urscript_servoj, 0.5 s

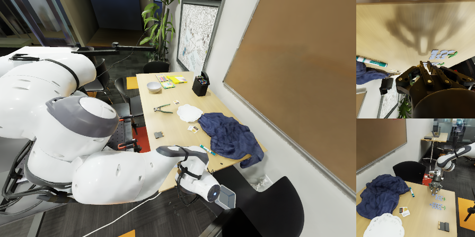R joints -81 84 44 -84 -22 118 -125, 466 -267 38, 5 71 -71, -100 9 2, 21. Camera 250 -507 754, 33 61 -73, 92 -37 10
servoj([-1.4196, 1.4746, 0.7751, -1.4622, -0.3844, 2.0672, -2.1819])
rq_move(194)

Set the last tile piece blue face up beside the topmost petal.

servoj([-1.4012, 1.4885, 0.7658, -1.4175, -0.3696, 2.0525, -2.2144])
rq_move(255)
